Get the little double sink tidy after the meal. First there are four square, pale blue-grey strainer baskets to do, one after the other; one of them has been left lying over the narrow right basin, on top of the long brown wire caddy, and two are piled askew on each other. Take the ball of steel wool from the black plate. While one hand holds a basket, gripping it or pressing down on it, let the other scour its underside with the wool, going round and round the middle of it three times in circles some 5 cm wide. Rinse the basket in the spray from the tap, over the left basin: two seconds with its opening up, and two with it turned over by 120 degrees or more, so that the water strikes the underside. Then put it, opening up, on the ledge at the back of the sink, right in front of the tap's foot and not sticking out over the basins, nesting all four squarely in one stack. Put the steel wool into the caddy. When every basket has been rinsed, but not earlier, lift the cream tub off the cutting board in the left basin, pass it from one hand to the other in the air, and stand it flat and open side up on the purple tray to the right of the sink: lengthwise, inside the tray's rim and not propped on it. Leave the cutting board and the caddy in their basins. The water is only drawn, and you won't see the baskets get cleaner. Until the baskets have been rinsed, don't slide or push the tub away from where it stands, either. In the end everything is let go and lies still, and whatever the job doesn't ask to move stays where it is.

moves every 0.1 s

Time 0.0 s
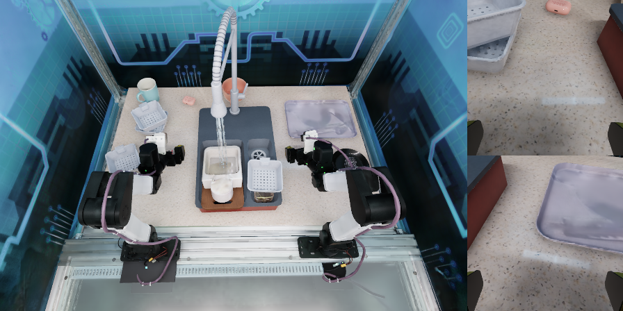C559 R568719389483551585598496522093 L435720390510548587599489494093

R500500500500500500471 L507497503499500499460
R500500500500500500471 L513493505499501498460
R500500500500500500485 L525486509498501497460
L535477514498502495478
L538471516499502495488
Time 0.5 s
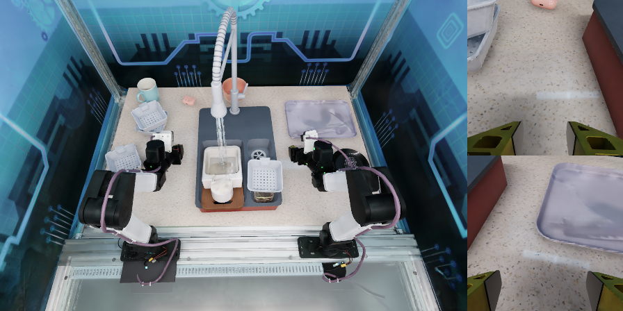C559 R568719389483551585598496522065 L443719391515551585599486491033

L538470512498500495500
L538471507497499495500
L540472504495499495500
L527477503497498496500
L527479501496497497500
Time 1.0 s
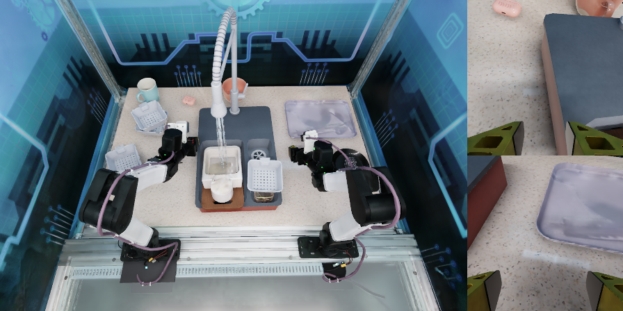C559 R568719389483551585598496522065 L458712394520555581598481489032

L530480498495497498500
L540476497495498497500
L530478499497498497500
R502500500 L527485496495497499500
R504500500499501500500 L528491493493496500500
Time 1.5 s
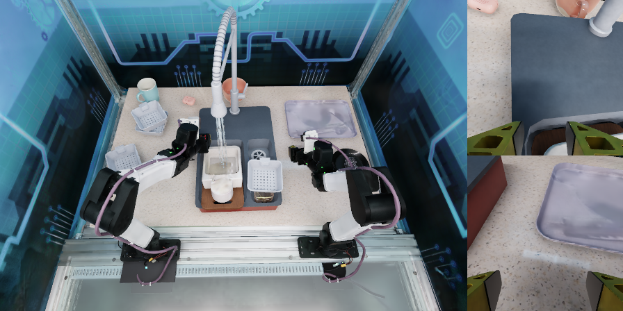C559 R568719389483551585598496522065 L471707392522559578597478489032

R506500501 L539490491492498501500
R506500501 L530494494494498501500
R515499501497502498500 L526499492493497503500
R521498501496503498500 L526501489492496504500
R527497502495504497500 L537498486492497504500
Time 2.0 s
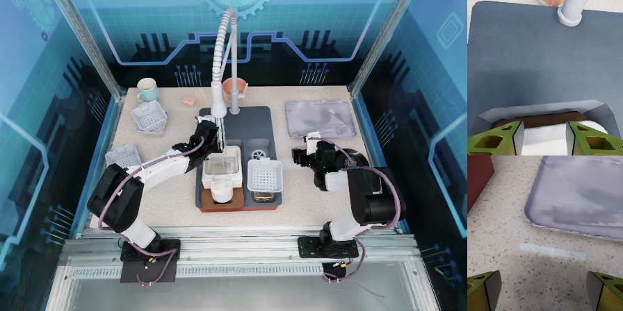C559 R573723387487556582598496518065 L486704389523565573597478489032

R520490505498502498500 L530496489494498503500
R520484506498502498500 L526497487494497504500
R524482505497502498500 L525499484494496506500
R531483502496503498500 L533497481494497506500
R525485502497502499500 L527497483495498505500
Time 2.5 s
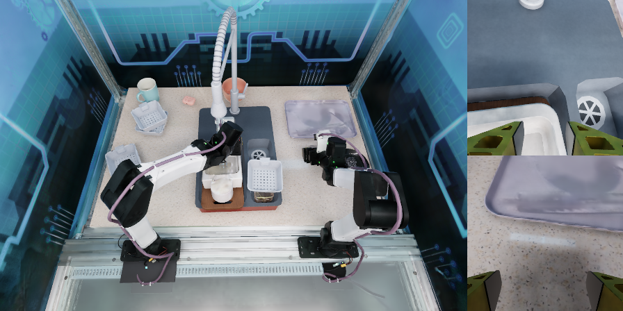C559 R584722387495563578599494511065 L501702383523570568597480488032

R523487498496502499500 L523497482495497506500
R522487495495501500500 L522497481496497507500
R528483494495502499500 L529495476496498508500
R523482497497502499500 L523496479497499507500
R521483494496501500500 L519496478497499508500
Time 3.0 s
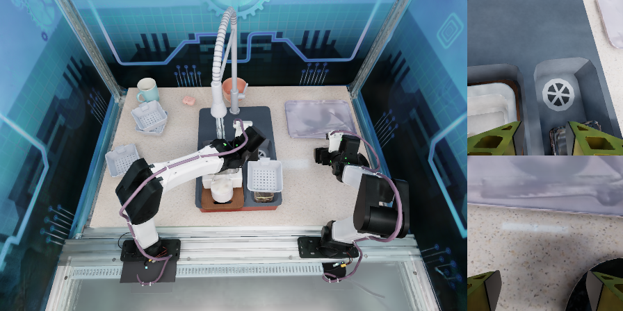C559 R594721383500569572600493506065 L514699375522573565598483486032

R521485491495501501500 L517496477497498509500
R526483488494503501500 L524494472498499509500
R520482491496502501500 L519496475498500508500
R517482489496501501500 L515498473499500508500
R517482485496501502500 L513498473499500509500
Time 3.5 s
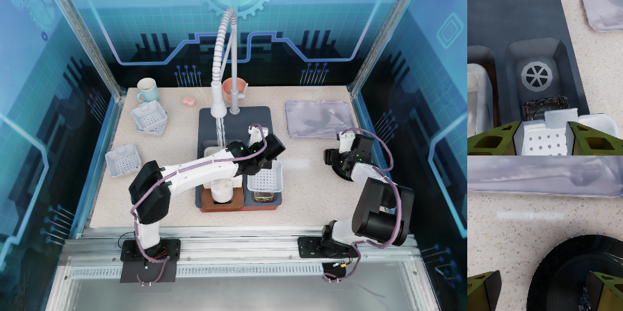C559 R603719378504575565600494501065 L524697365520576562598487483032

R521480482495502503500 L519496469500500510500
R517481487497501502500 L516497474500501509500
R513480485497501503500 L513498472501501509500
R512481481496501503500 L509499471501500510500
R514479478496502504500 L513498468502501510500
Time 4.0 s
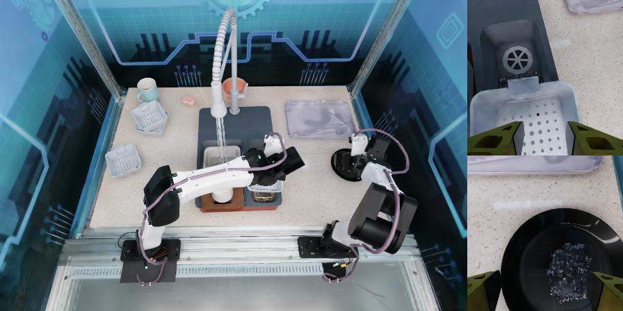C559 R612716370506580559600496495065 L534694353520577561597492478032

R512479483497501503500 L512498471502501509500
R507481485498501503500 L506501475502501509500
R503483486498500504500 L501501481502500509500
R503483487499500504500 L500501483502499509500
R504481490 L501500484503500508500
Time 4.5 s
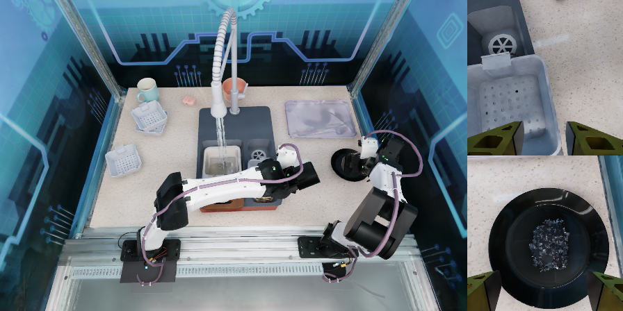C559 R616714364505584554600499491065 L540693344519578560597496474032

R502482493501500502500 L499501486503500508500
R501482494 L497502489503500507500
R501483496501499502500 L497501491503499507500
R502483498 L497501494503499506500
R501483499 L498501494503499506500
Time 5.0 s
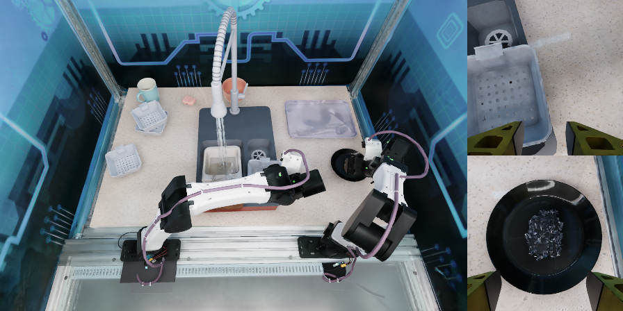C559 R617712361505585552600500490065 L542693340518578560596498473032

R500484498502500501500 L497501493503499506500
R501484497 L498501492503500506500
R501484498 L497502493503500506500
R501484500503500501500 L496502496503499505500
R500484502503499501500 L496502499503499505500
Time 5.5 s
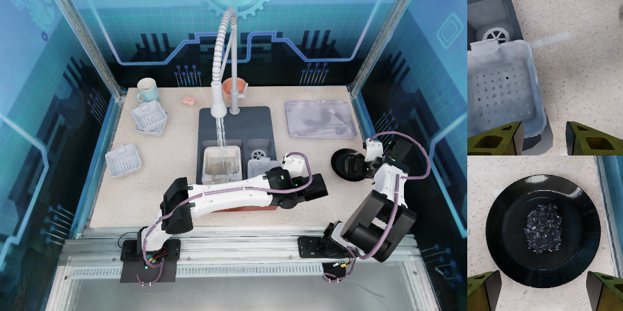C559 R617712359504586551599501490065 L542693338518578560596499472032

R500484503503499501500 L495501500503498505500
R501484503504499500500 L496502500503499505500
R500485503504499500500 L496502500503499505500
R500488502503499500500 L496502499502499504500
R499492502 L496501499501499503500
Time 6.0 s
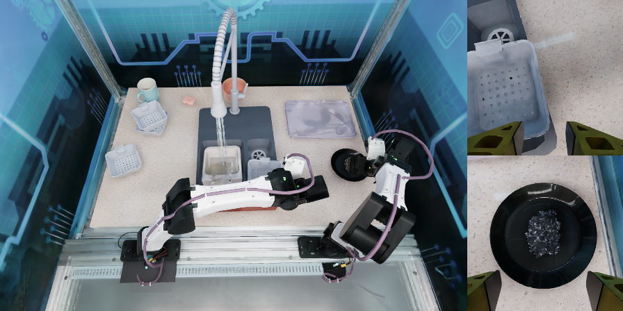C559 R617709360504584553600501490065 L542694338515578561596503473032

R499496500 L498499500
R500500499
hold
hold
hold
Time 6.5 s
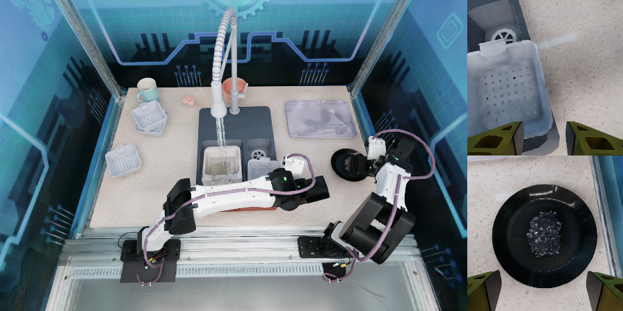C559 R617708360503584554600502491065 L541693338514577562596504473032

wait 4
R500505503500502500500 L502504504502500500500
R500511506 L503508507503500501500
R500523512500505500500 L505517517508499503500
R500536516500509500500 L508527526512498505500
R499548518498509501500 L507533533513497506500
R502548517498509500500 L504535535513497507500
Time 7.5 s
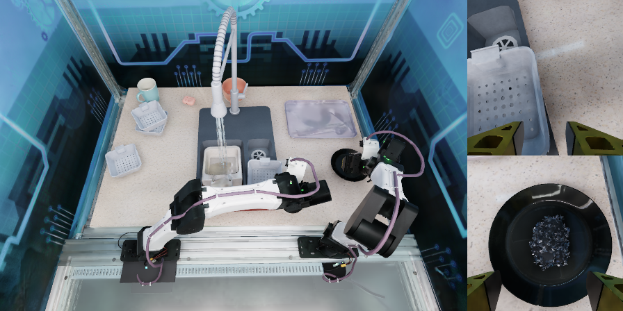C559 R616717364504585553599503488065 L543701343509572569597511476032

R507532514500508498500 L500524529510498505500
R508525515501507497500 L498518526507498504500
R508523514501506498500 L498514522506498504500
R505527513500505499500 L498516521504498505500
R503526509499504499500 L497518520503498505500
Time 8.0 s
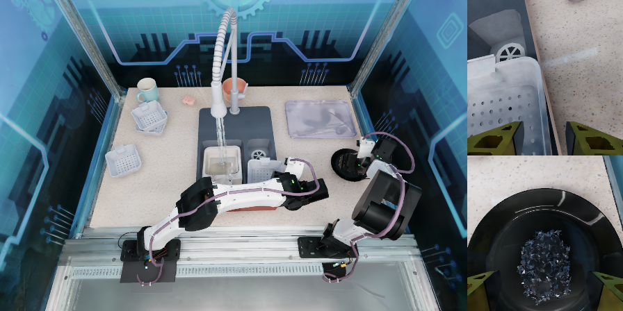C559 R618724370507584554599503484065 L542709350501568573596518481032

R502521506499503499500 L498513518503499504500
R501519503499503499500 L500506516503499502500
R500519501498503499500 L501503514503500501500
R500519500498503500500 L501504513
R499519499498503500500 L500502512502500501500
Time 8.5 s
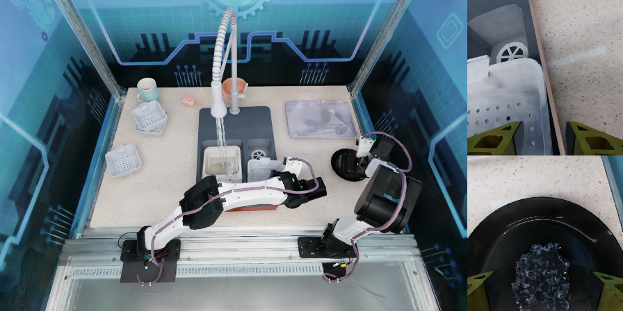C559 R619726372508583555599502484065 L541713353498568574596521483032

R498518498497503500500 L500504512
R498517497497503500500 L499506512502499502500
R497517496497503500500 L500505511
R497517496497503500500 L500502510
R497517496497503501500 L500498509
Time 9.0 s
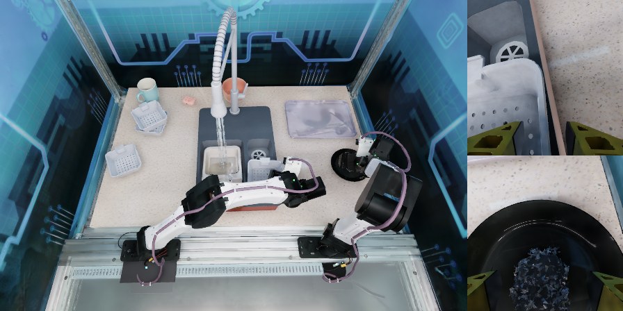C559 R619726373508583556599501483065 L541715354496567574596523484032

R497517495497503501500 L500496508
R498515495497502501500 L500497508
R499507497 L500497508
L501497507
L501497505
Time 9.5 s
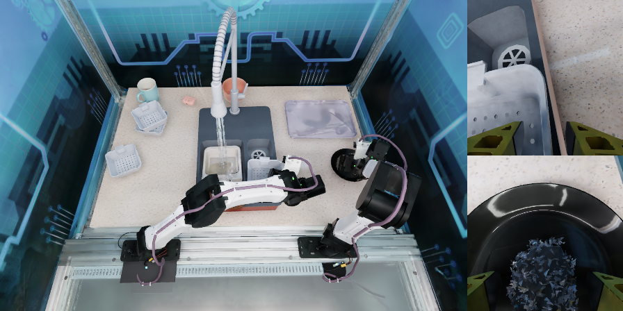C559 R618730372509584553598502481065 L541714356496567575596523484032

L501498502
hold
hold
hold
hold
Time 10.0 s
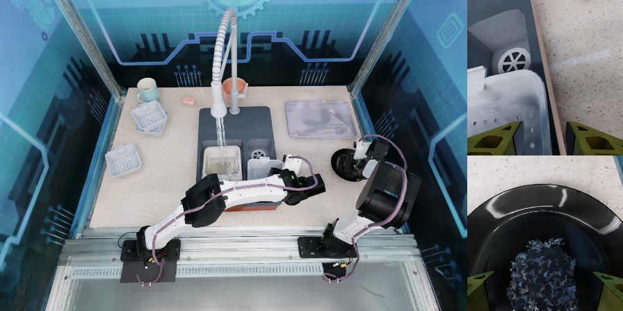C559 R618730372509584553598501481065 L541714357496566575596523484032

R500500499500500500460 L500500499500500500468
R500500500500500500460 L500500499500500500468
R500500500500500500460 L500500499500500500489
R500500500500500500470 L499501499
R500500500500500500470 L498501499
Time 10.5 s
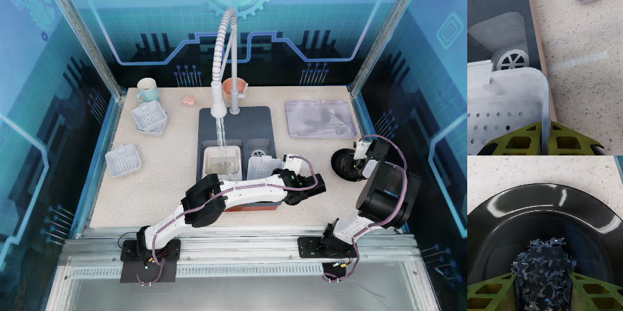C559 R618730372509584553598501481032 L542714357497566575596522484003

R500500500500500500470 L498501499
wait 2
L499499500
L499497500
R500494500 L499484500500500497498
R500489500 L500471499501500494498
R500480500 L500459499502500488498
R500472500 L500446498502499482498
R501472502 L500443497502498475498
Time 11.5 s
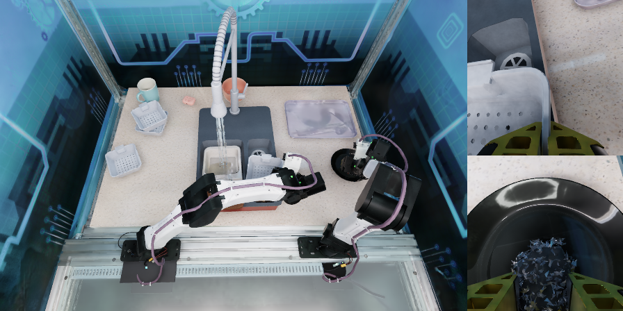C559 R618729371508585552598502481031 L541709357500565576597519485003

R503474505 L502448496501497469498
R502482504 L504459495501495466498
R502486503 L506468496501493465498
R503485504 L507470495502492464498
R503484506 L506467494503492462498
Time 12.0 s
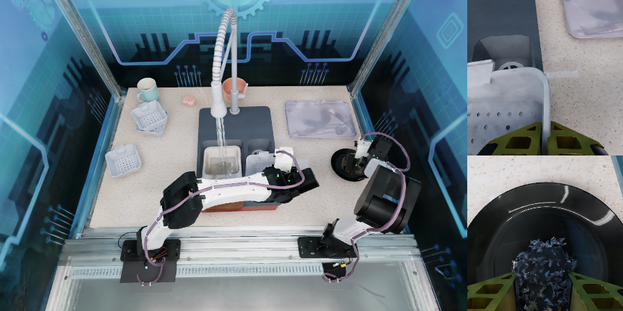C559 R617727370508586551598502481031 L540700356512561579599491492003

R504484506 L504461493504492461498
R504485506 L504456491505491459498
R501490504 L504455489506492459498
R497495502 L503456487506492459498
R484493506501497504490 L500460486505492459498
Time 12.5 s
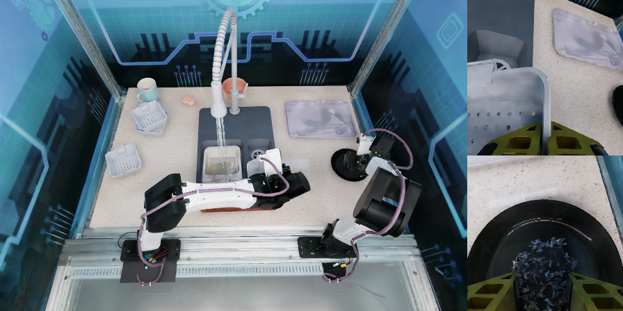C559 R618723372509584553598502482031 L539694353524551583591459500003

R472487512502496506490 L499460486504492459498
R476487511503496506490 L500464490504494466498
R471485511503496507490 L500465491503495469498
R467486509503496510490 L499467490503496471498
R460483511503495511490 L496469488502497471498
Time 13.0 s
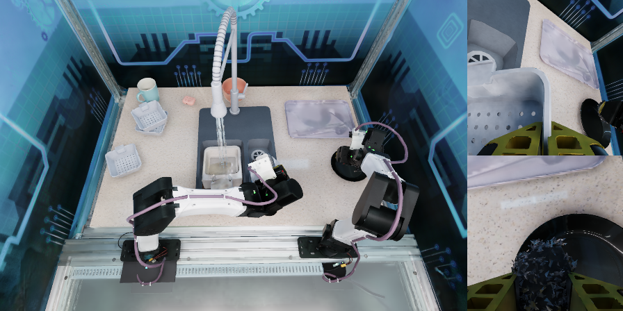C559 R607717376501583556599507488031 L538690350530542586577436503003

R465485510503495510490 L497470489502498474498
R465484507502495511490 L496470489501498473498
R464484505501495511490 L495471489501498472498
R457482505501494512490 L493472486501499471498
R463485504502494511490 L496472488501499474498
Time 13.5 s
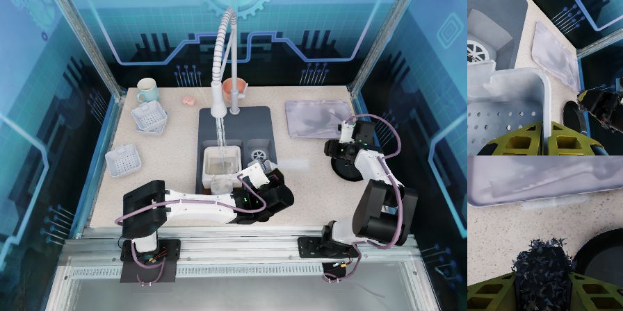C559 R594710380489581558598517496031 L536689347535535587564423505003

R464485501501495511490 L496471488500500473498
R463484498500495512490 L494471489500500472498
R456480499500493513490 L490474487499500471498
R463483499500494511490 L493474488499500474498
R464484496499495511490 L493473489499501473498
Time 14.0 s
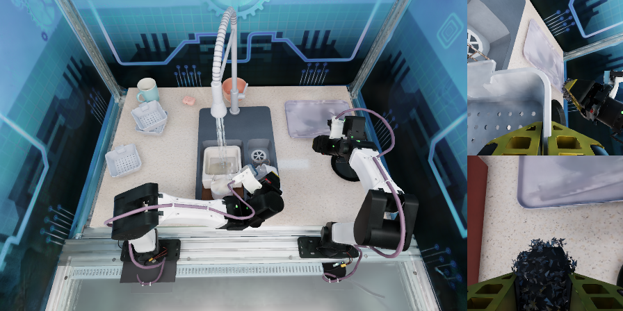C559 R580704380476578557596527503031 L533687344540529587549413506003

R463484493498494512490 L491473489499501472498
R457481491498493513490 L488474488499501471498
R465483493499494511490 L491474489499501474498
R465483490498494511490 L490472490499501473498
R464483487497494511490 L487473492499501472498
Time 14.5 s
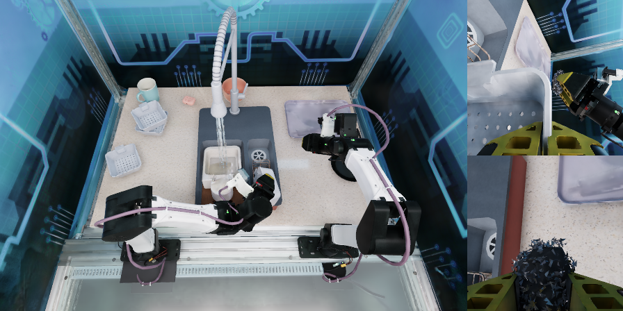C559 R567698377464576554593537509031 L529686341544522587533406507003

R458480485497493512490 L484474492498501470498
R466483488497494511490 L487474492499501473498
R467484485496494511490 L487472494499501472498
R467484482495494511490 L484471495499500472498
R461481478495492512490 L479472497499499471498
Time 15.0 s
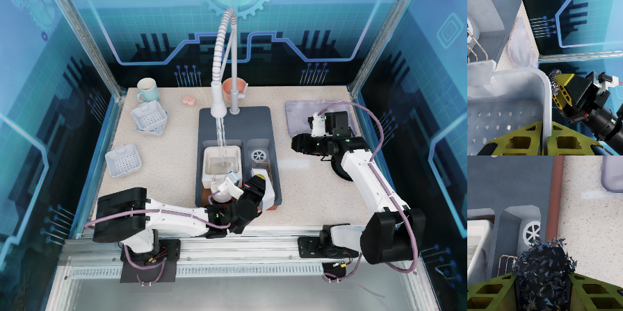C559 R554691371453574549587546515031 L523685341546515588515402509003

R468483482496493511490 L482472497499500473498
R470483481496494511490 L480472500499499473498
R470483477494493510490 L478472503499497473498
R465481472493491511490 L473473505499496472498
R471482478495493510490 L477474505499497475498
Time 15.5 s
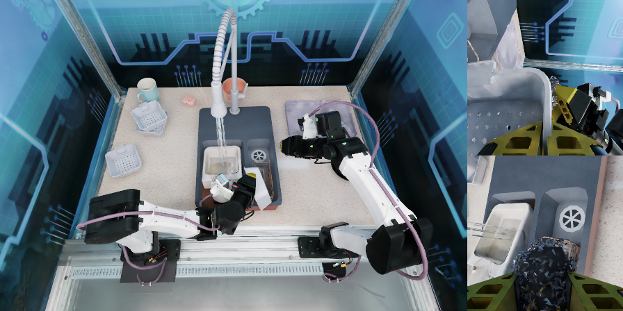C559 R542684363441570541581555521031 L516682341544507589497401510003

R473483476494493510490 L475475507500496474498
R473484472492493509490 L473474508500495474498
R470481467492491510490 L469475510500494473498
R476484473493493509490 L474475507500495476498
R479484471492493509490 L473474507500495475498
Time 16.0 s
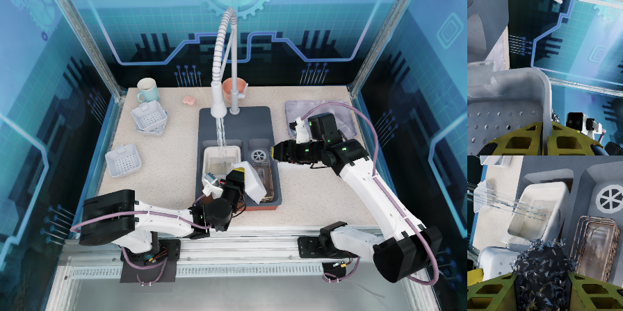C559 R533677353432567532574563524031 L508679345536501593479403509003

R480485470491493508490 L473476507500495476498
R479484469491492508490 L471479508501494477498
R481485471492493508490 L474480507501495478498
R486490479494495506490 L480482503501497481498
R489492482494495505490 L483482502501498483498
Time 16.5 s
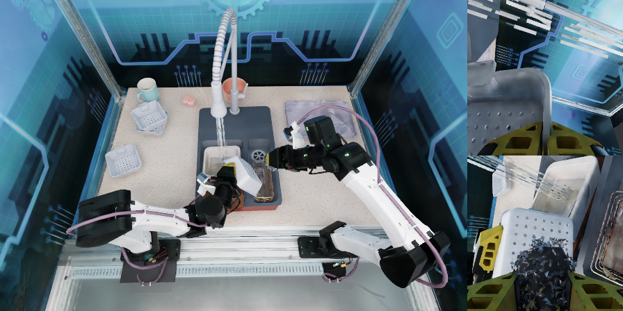C559 R527672343426564522568570524031 L500677349527497596466406507003

R490493485494495505490 L484482501502499484498
R491492486495495505490 L484484501502499485498
R491493486496496504490 L485485501502500485498
R492493487496496504490 L486485500502500486498
R492493488497496504490 L487485500502501486498
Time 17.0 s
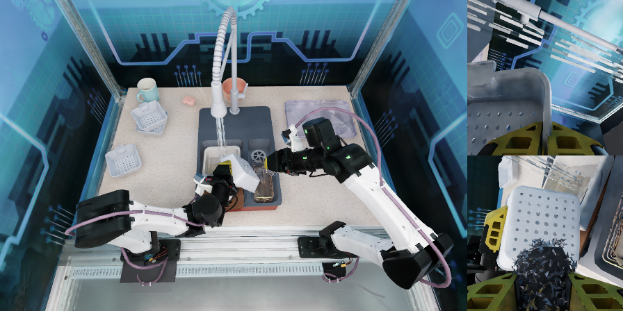C559 R526670339424563517565572523031 L497675350523495597460408505003

R493493490497496504490 L487485500502501486498
R493495491497496503490 L489486499502501487498
R494495493497497503490 L490486499502501488498
R494496493498497503490 L491487498502502489498
R495497495498497503490 L492487498502502489498
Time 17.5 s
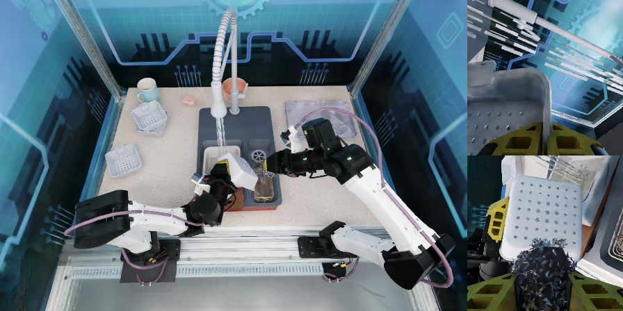C559 R525669337423562515564573523031 L495675351520494598457410504003

R495497496498497503490 L493488498502503490498
R496498497498497502490 L494487498502503490498
R496498497498498502490 L494488497502503490498
R496498498499498502490 L494488497502503490498
R496499499499498502490 L496489497502503492498
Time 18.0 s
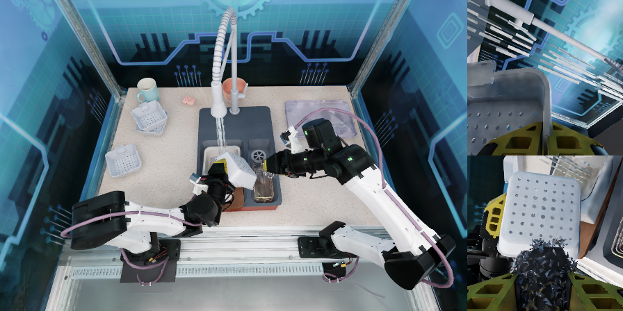C559 R524669336422562514563574523031 L493673351520493598452412503003

R497499499 L500492498501503494498
R497499500 L502496499501503497498
R498500501 L503499499
R499501502 L503501500
R499501502 L503501500
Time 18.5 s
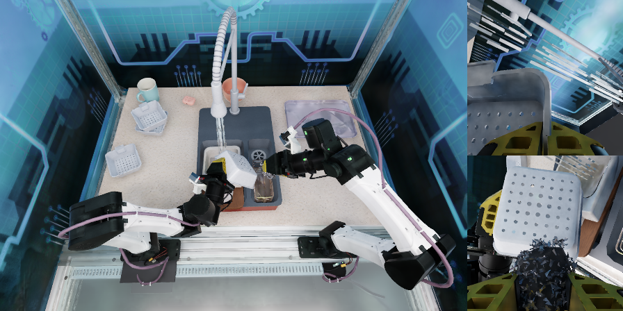C559 R524669335422561512562575523031 L493671350521491597448414503003

R499500502 L502501500
R499500502
R499500502
R500499502
R500499502
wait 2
R492504507
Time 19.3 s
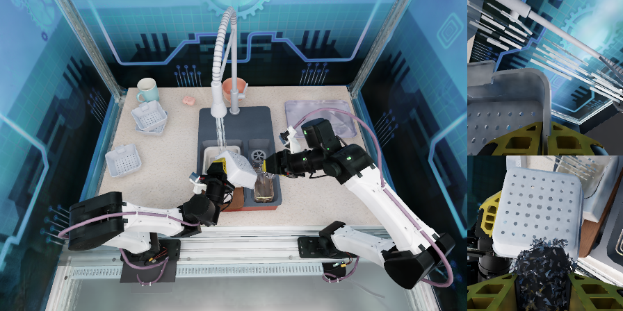C559 R523669336421561512562575523030 L493671350522490597448414503003

R484508511501501501490
R476517518501502502490
R473525523501504502490
R480527521500505500490
R487532524500505499490
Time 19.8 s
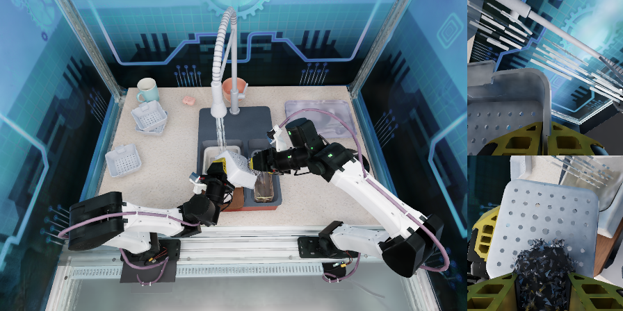C559 R514673341419558511559577525030 L493671350522490597448414503003

R492534527501504500490
R491531530501504499490
R489525530500503498490
R483512524499502498490 L499498500
R479501520499502498490 L500496499
